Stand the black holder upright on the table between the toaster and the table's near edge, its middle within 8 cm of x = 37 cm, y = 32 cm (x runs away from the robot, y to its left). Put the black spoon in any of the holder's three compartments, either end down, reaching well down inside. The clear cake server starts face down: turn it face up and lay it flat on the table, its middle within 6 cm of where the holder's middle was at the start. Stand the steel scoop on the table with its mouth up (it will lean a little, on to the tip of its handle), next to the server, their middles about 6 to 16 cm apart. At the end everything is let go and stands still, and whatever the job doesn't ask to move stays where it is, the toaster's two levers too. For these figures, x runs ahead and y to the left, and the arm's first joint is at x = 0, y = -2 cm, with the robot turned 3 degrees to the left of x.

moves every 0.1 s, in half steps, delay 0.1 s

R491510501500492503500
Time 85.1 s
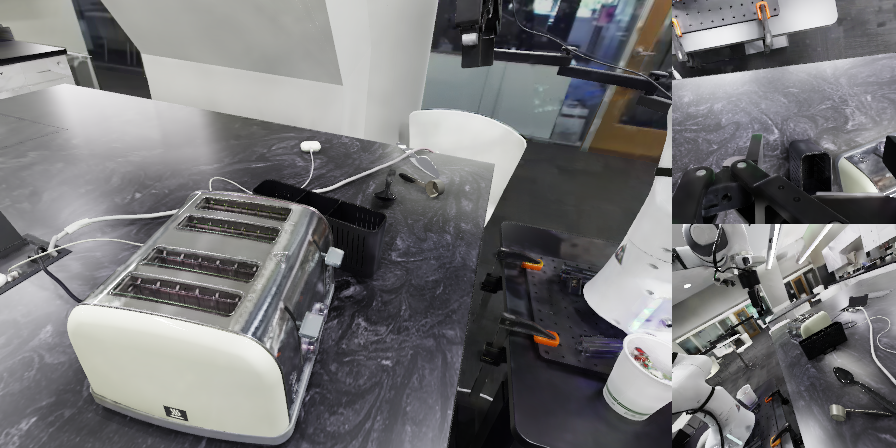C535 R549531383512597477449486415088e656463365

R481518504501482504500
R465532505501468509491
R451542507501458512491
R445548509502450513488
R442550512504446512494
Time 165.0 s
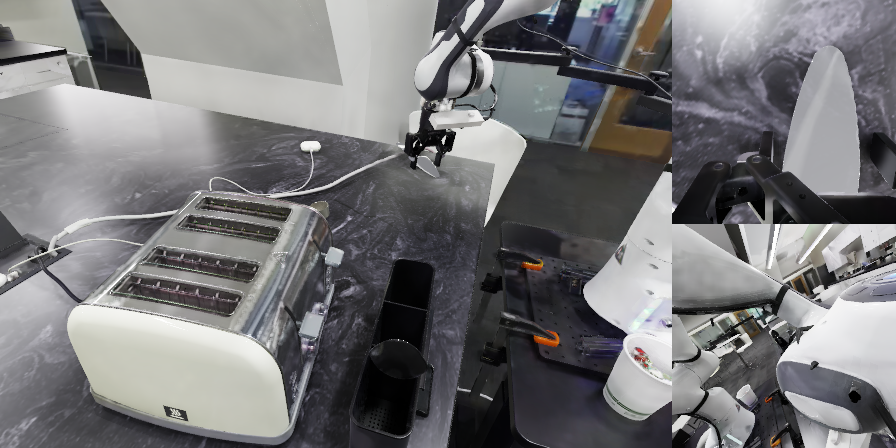C535 R568619493499600500405499468074e607479410

R500506500
R502506499
R502506499
R502498499
R500490497
R502490496499502498460
R502490496499502498460
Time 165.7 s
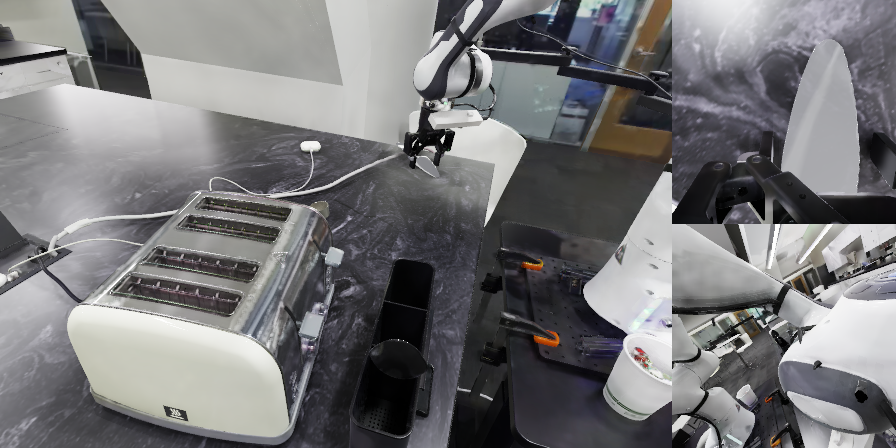C535 R567619494499600500405499468072e606479411

R504492495499502498460
R504498488496502498460
R505500487496502498460
R505500487496502498460
R505500487496502498460
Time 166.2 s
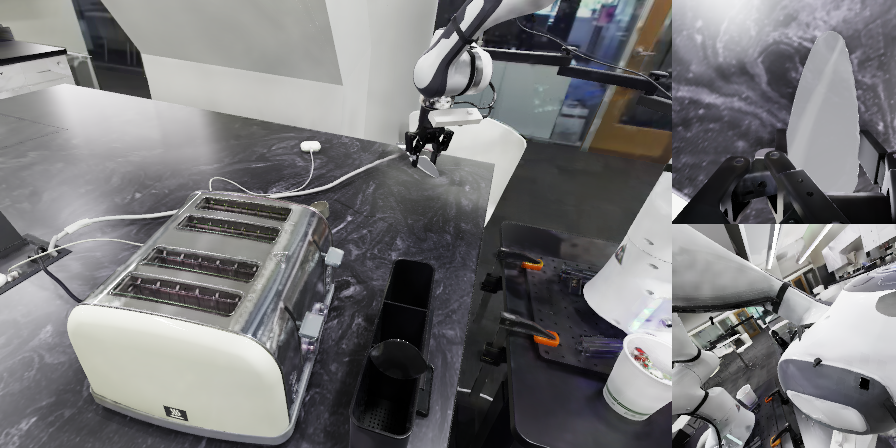C535 R567618495499600501405499468055e607479410

R505500487
R505500487
R505500487
R505500487
R505498487
R505496487
R505496487
R505496487
R505496487
R505496487
R504496485
R505496487
R505496487
R505496487
R505492487
R505490487
R504490482
R507492478
R510488466
R515484452
R524484427
R532482404
R538482387
R542482382
R545482380
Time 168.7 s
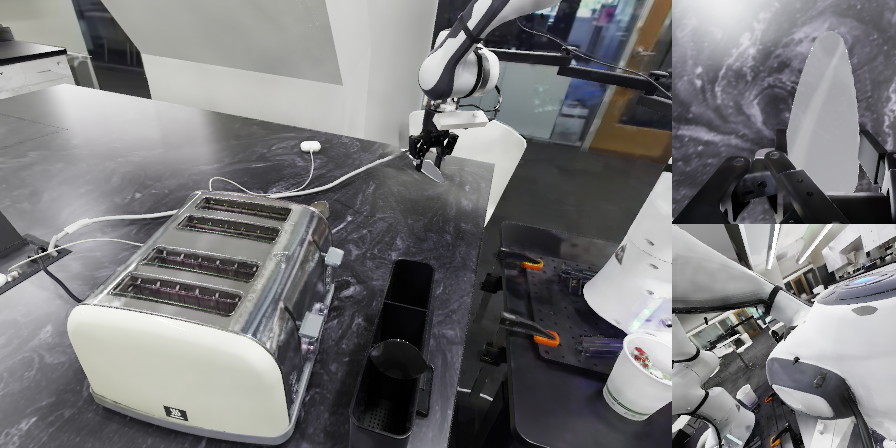C535 R569618486499600499405498468055e609476407

R548482380
R549480382
R548480388
R540480411
R535480421
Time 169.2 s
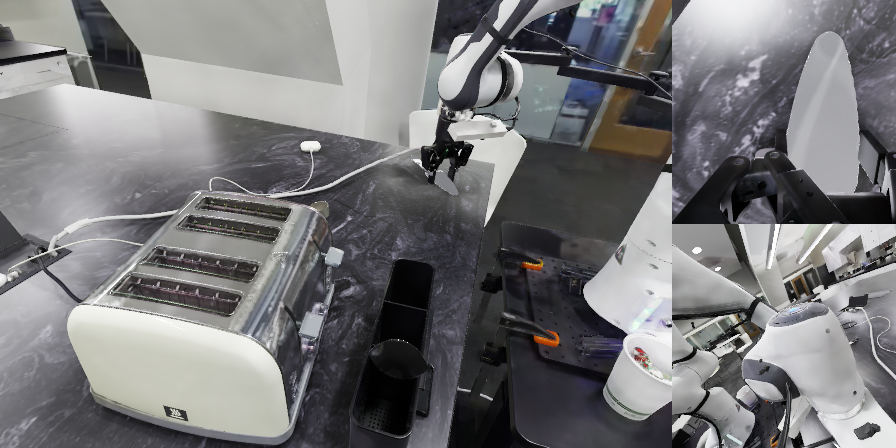C535 R574618469500600498405499468055e615470399

R530480432
R526480437
R522480448
R518482453
R517482458
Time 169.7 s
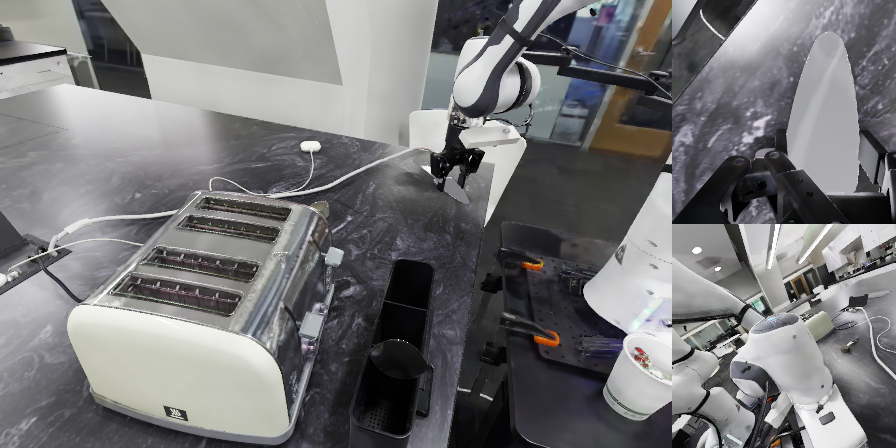C535 R578618460500600498405499468055e619467395

R517484461
R515484462
R515484462
R515486462
R513486466
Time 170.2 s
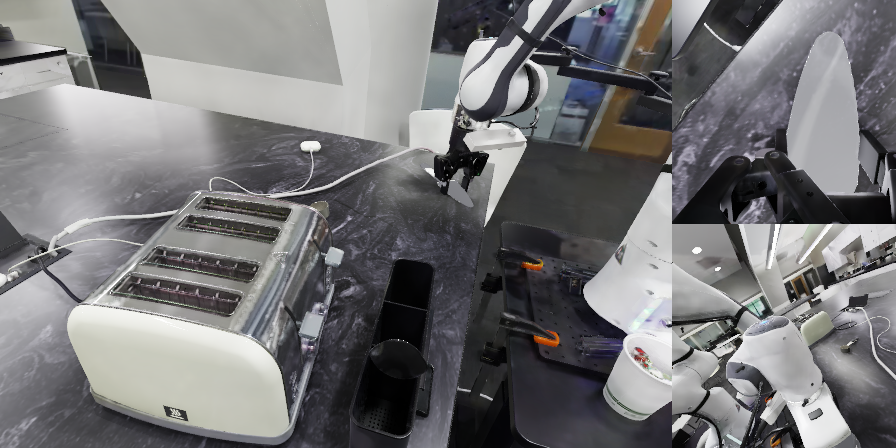C535 R579618457500600498405499468055e621466393

R512486472503500500516
R510486476503500500516
R509486479503502500516
R509486481503502500508
R507484483
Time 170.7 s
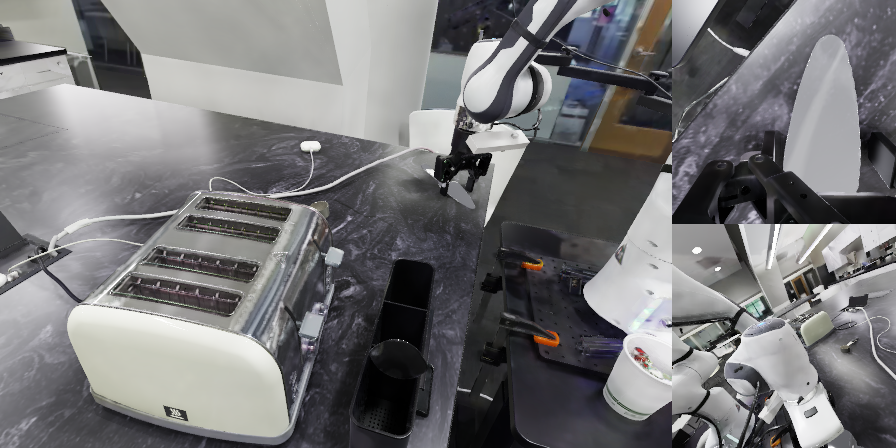C535 R580618455500600498405500468071e622466392

R504484485
R502486489
R501490494
R502496499
hold
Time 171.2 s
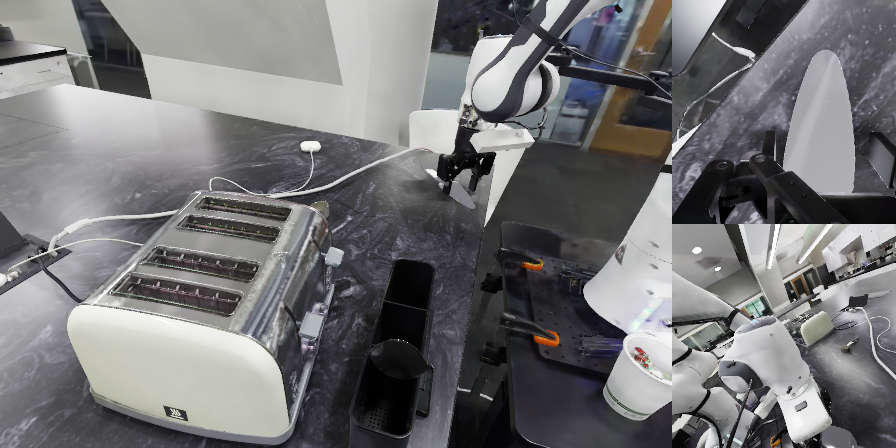C535 R581616452500600499405499468071e625465389

R500504503
R500506503
R500506503
R500506503
R500506503
R500506503
R498504504
R498504504
R498502504
R496500505
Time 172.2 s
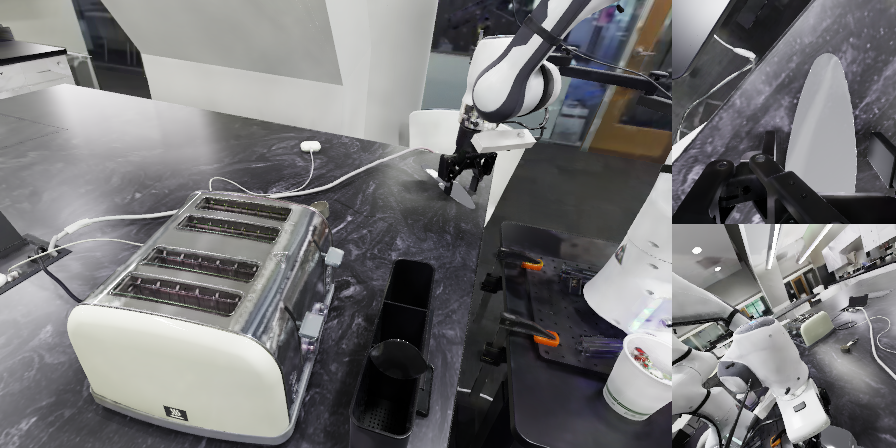C535 R581616452500600499405500469071e625464389

R496500505
R496500505
R498500504
hold
hold
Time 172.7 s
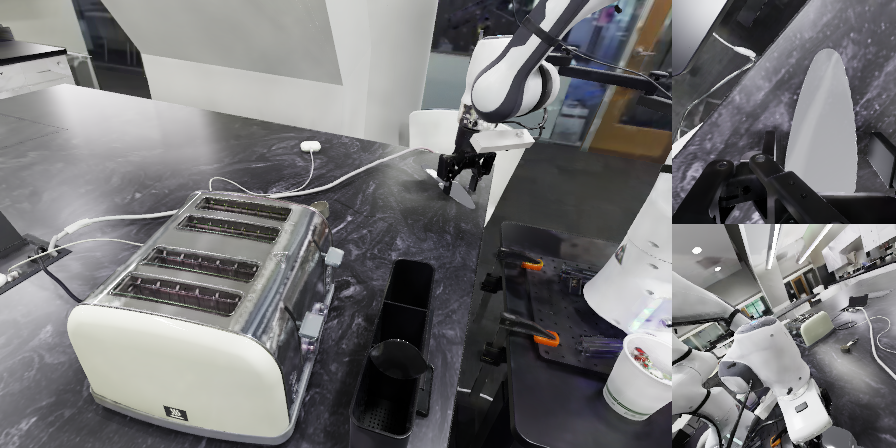C535 R581617453500600499405500469071e625465390

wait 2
R499472498
R500446500497500500500
R490418524485500496488
R485394548473502492488
R479400571470502492481
R477420585468500493490
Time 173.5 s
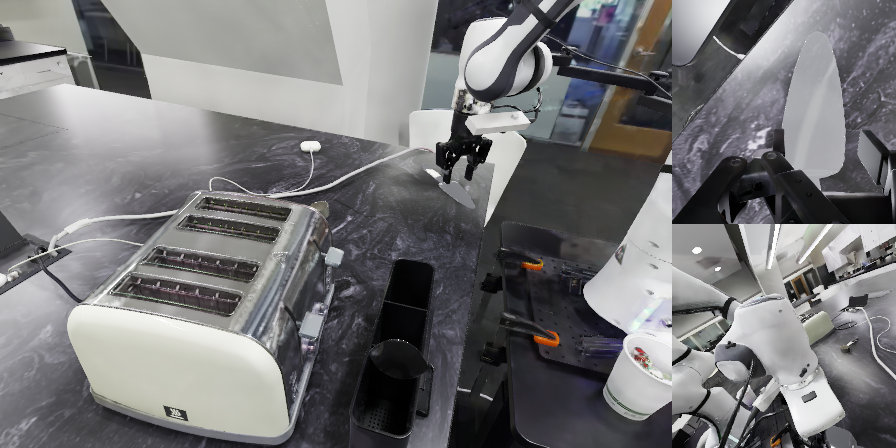C535 R579607457503600493405501468058e626464389

R476446583468498493492
R474474587469498490495
R469490591469498490495
R467498592469498490500
R467514595467498492500
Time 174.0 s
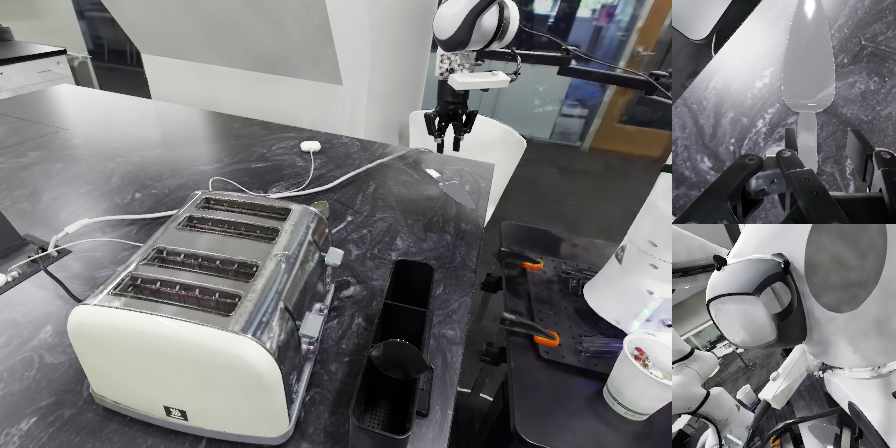C535 R574596472508597478405500469043e618469397

R467524595467498492500
R468532589468498493500
R473526566475498496500
R478534542482498498500
R485536520487498502500
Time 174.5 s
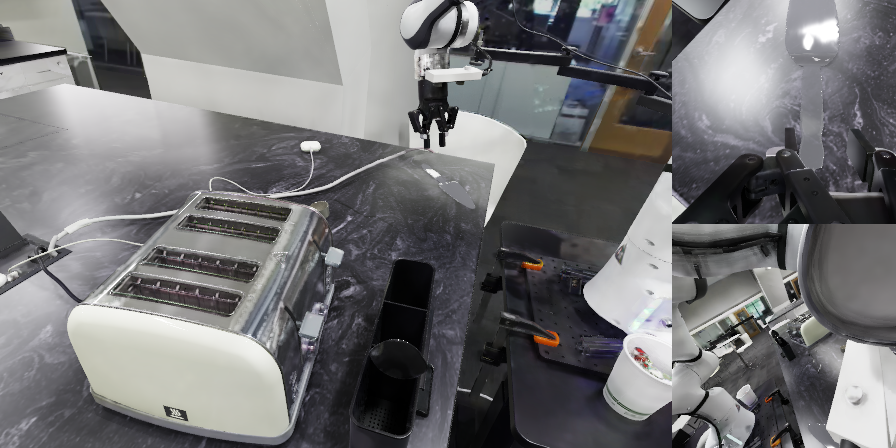C535 R570601486514592464405502468043e605482413

R489532508490500503500
R492526503491500504500
R495518503492500506500
R495514503492500506500
R495512503495502506500
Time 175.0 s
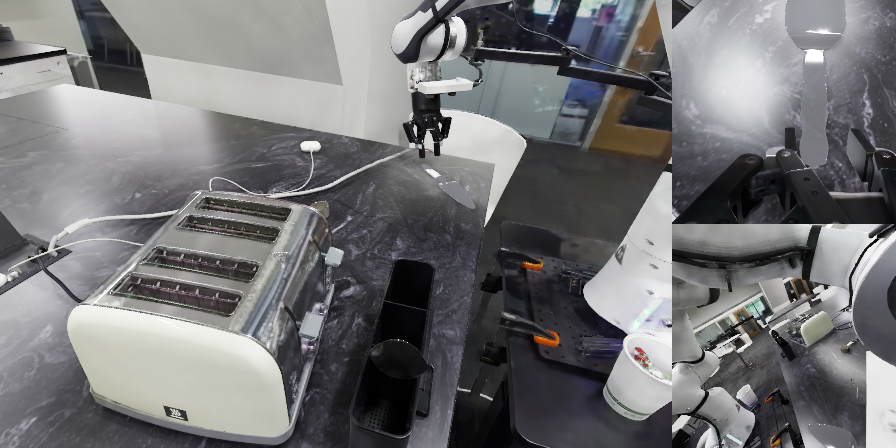C535 R569608488516591461406502467043e601488418

R495510503495502506500
R492512503495502506500
R493512505495500506500
R492508506496500505500
R493502505497500507500
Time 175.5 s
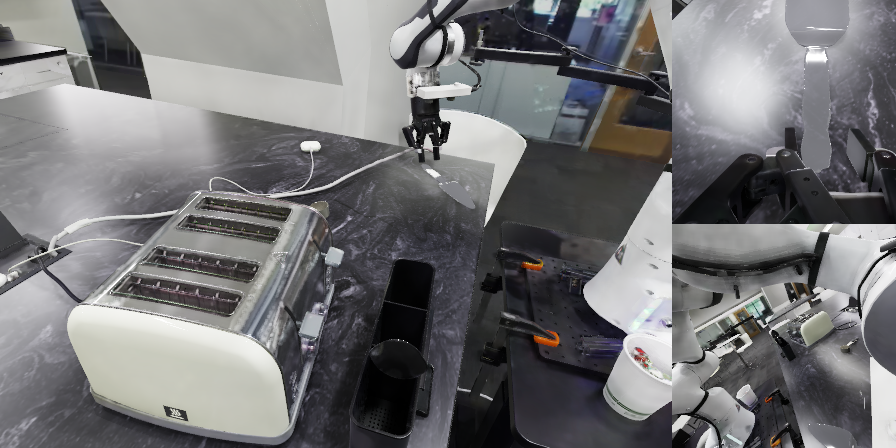C535 R569611487516590459406502467043e600490419

R493498505497502507500
R495494506497502507500
R495494506497502507500
R495494506497502507500
R495496503497500507500
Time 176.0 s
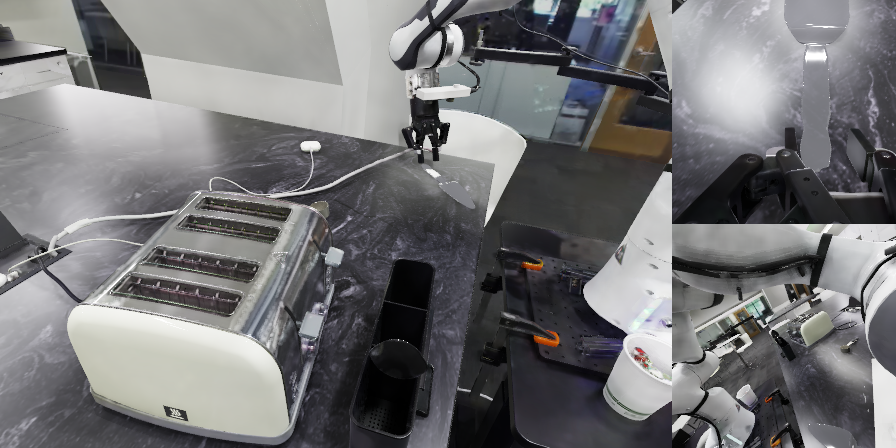C535 R569612488516590459405502467043e600490419

R497498502
hold
hold
hold
hold
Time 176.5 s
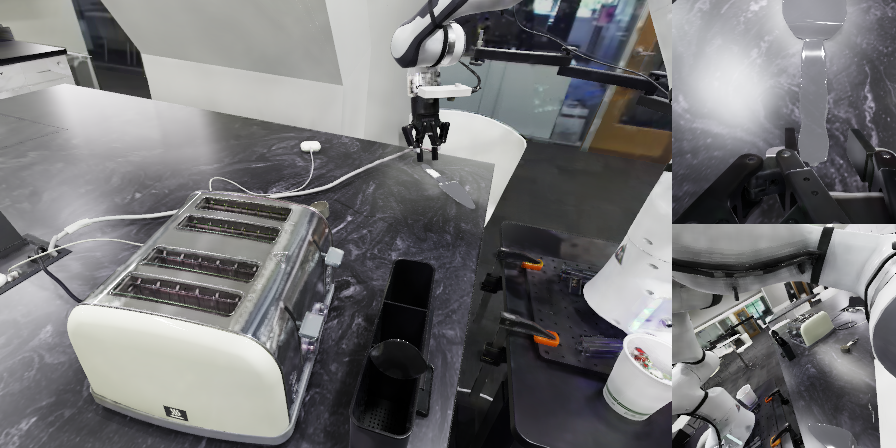C535 R568611488513590458405499467043e600490420

hold
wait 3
R504506502499502498500
R503514505
R505514507
R503516505
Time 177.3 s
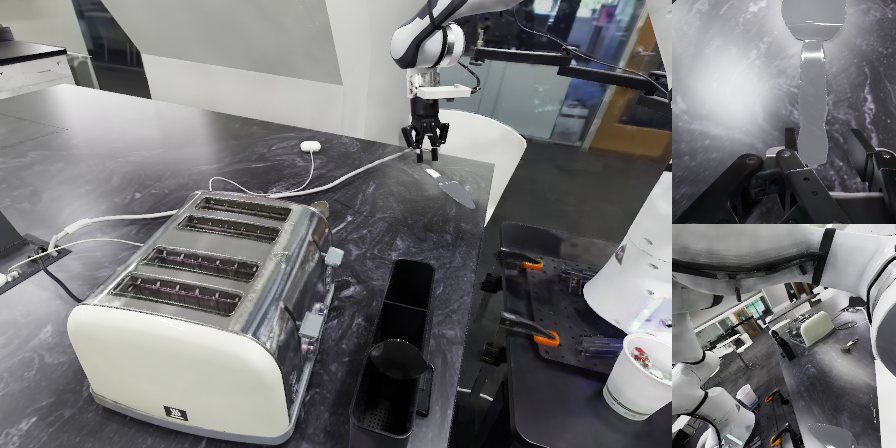C535 R568612488513590458405499467043e600491421

R502516506
R501514504
R501514504
R499514506
R499512506
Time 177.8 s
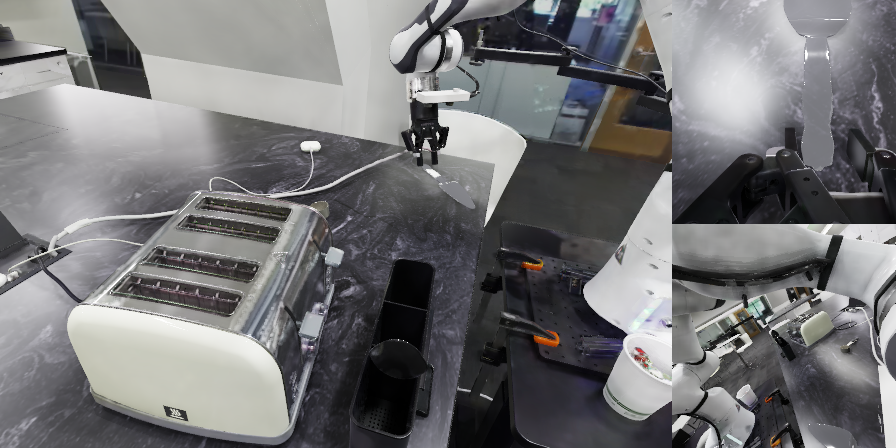C535 R569615488514589457405499468043e599493422

R499512506
R499510506
R497510507
R497510507
R499508508
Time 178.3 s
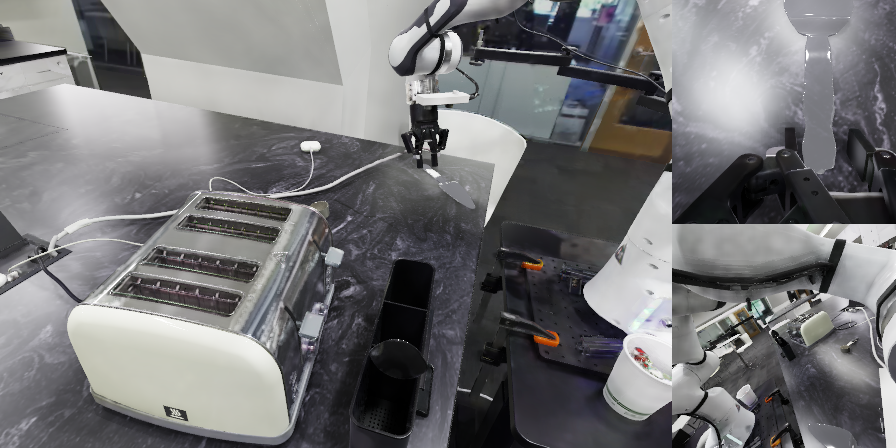C535 R569616488514589456405499468043e599493422

R499506508
R499506508
R499506508
R497506507
R498504504
hold
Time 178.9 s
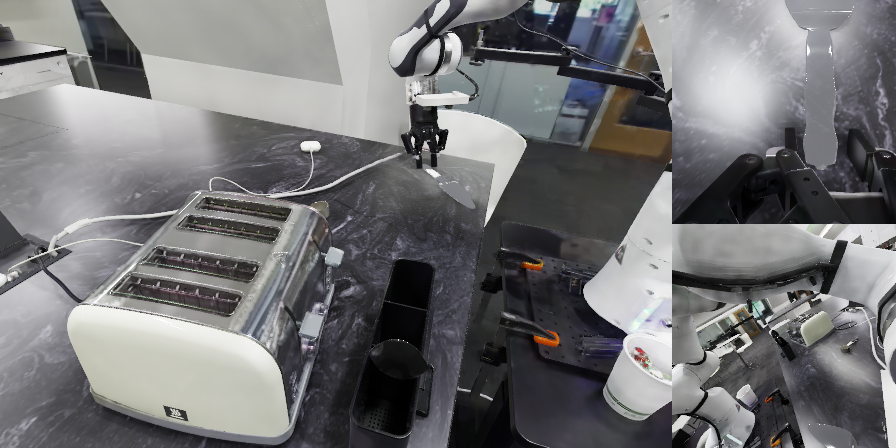C535 R568617489514589457405499468043e599494422

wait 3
R500502497
R500504497
R503504498
R503506498
R500500500
hold
R500498500
R500496500
hold
R502496499
R503496498
R503496498
R503496498
R503496498
R503496498
R503496498500500500460
R502496496500500500460
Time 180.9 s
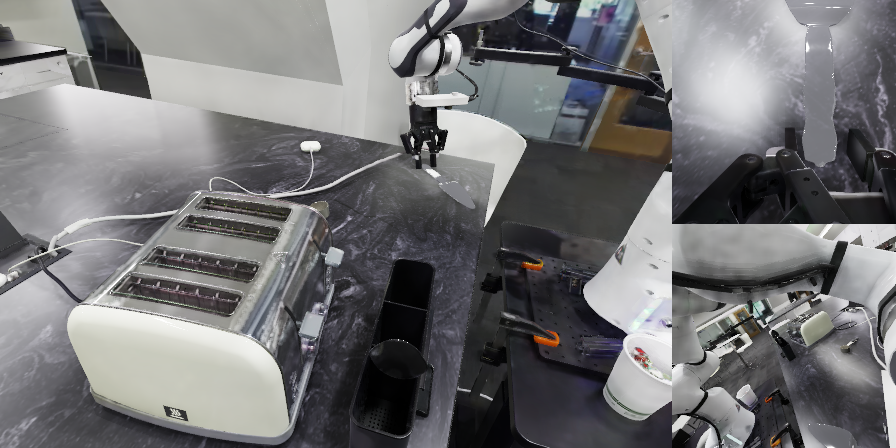C535 R568617489513590458405499468041e599494422

R500496497500500500462
R499498496500500500472
R498498494500500500475
R499498496500500500475
R499498496500500500475
R499498496
hold
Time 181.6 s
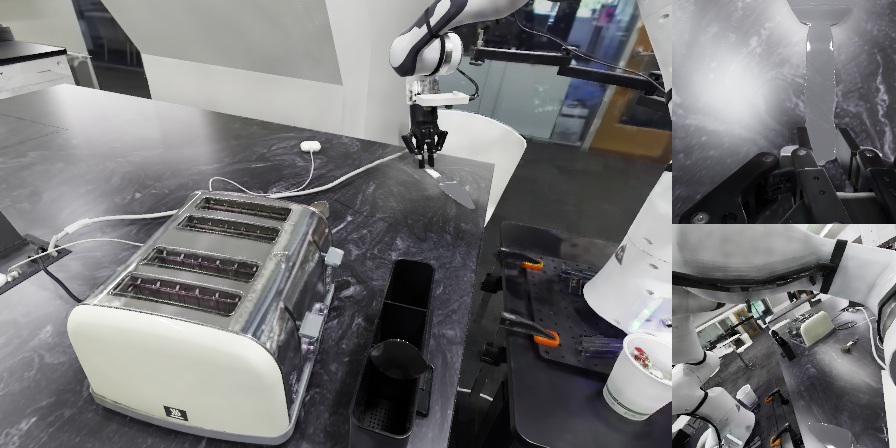C535 R568617489513590458405499468025e599493422

hold
hold
R500486500
R500472503
R501454502
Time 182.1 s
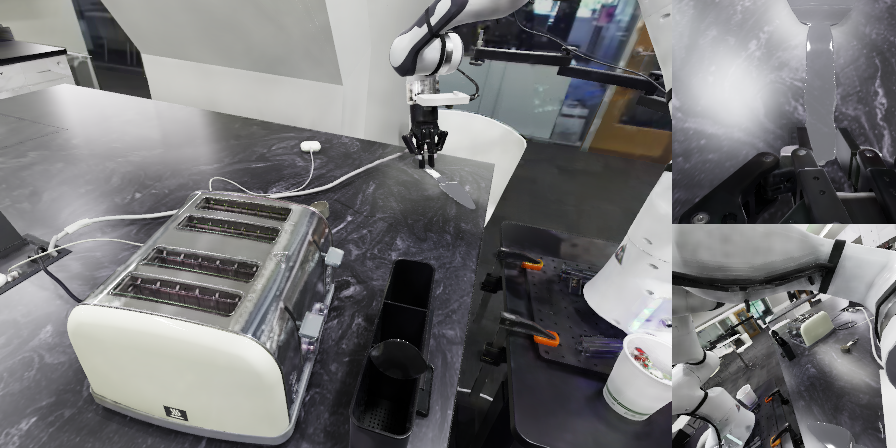C535 R568616489513590458405499468025e600493422

R503438500
R505430497
R509428496
R514448495498500494490
R517470496499500491490
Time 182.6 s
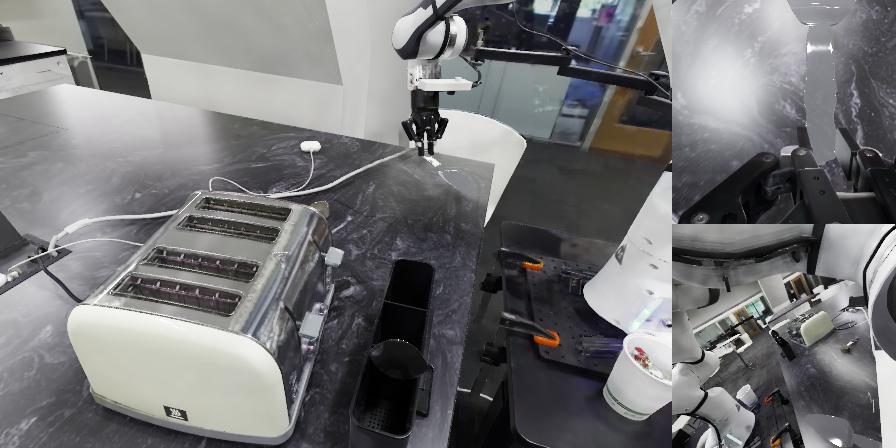C535 R566606489510590459405496468025e602489420

R518488497497500490490
R518496497497500490490
R516498498497500490490
R516498501499500491490
R511498502499500491490
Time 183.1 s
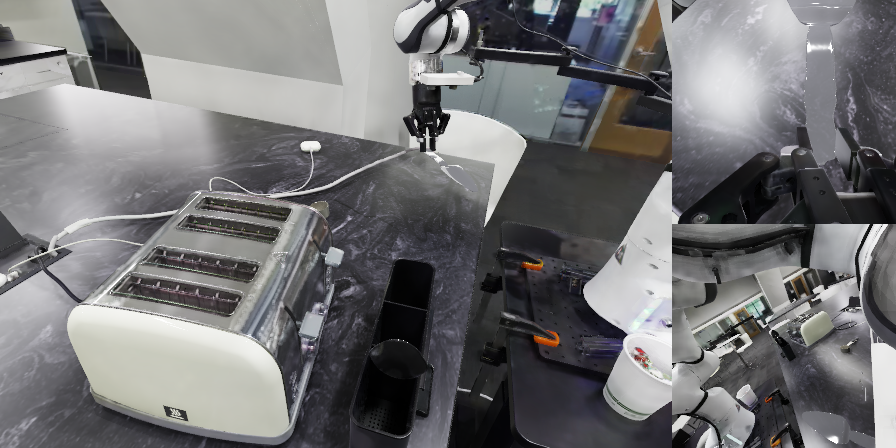C535 R567604488511590458405497468025e603487419

R507498503
R502500506
R497500507
R497500510
R497502507
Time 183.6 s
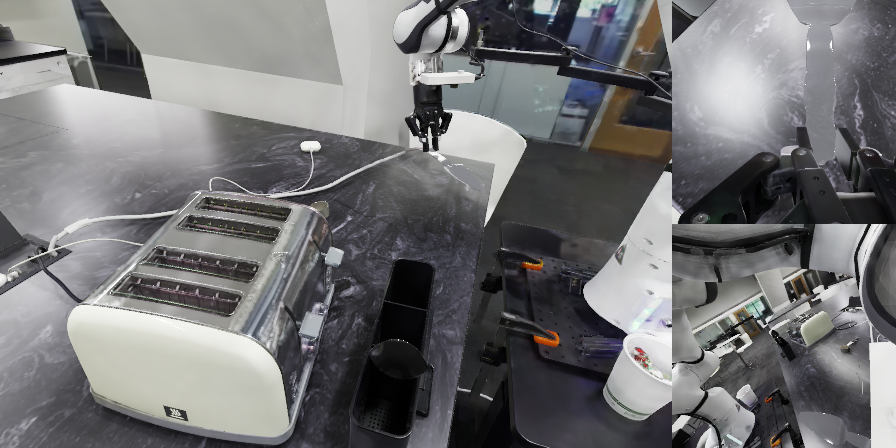C535 R569603488514590458405499468025e602487418

R497504507
R498504504
R500504503
hold
hold
